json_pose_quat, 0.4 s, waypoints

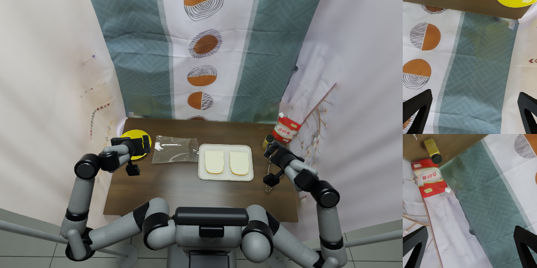R 278 -272 429, 77 0 -64, 34 84 42, 89. L 326 279 418, 76 -3 -65, -5 99 -10, 89. Camera -120 32 1186, 53 -1 -85, 0 -100 1
{"right": {"position": [0.278, -0.272, 0.429], "rotation": [0.409, 0.255, 0.868, 0.121], "gripper": 0.089}, "left": {"position": [0.326, 0.279, 0.418], "rotation": [0.417, -0.043, 0.907, -0.036], "gripper": 0.089}}

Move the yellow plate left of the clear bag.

{"left": {"position": [0.443, 0.338, 0.369], "rotation": [0.374, -0.154, 0.908, -0.109]}}
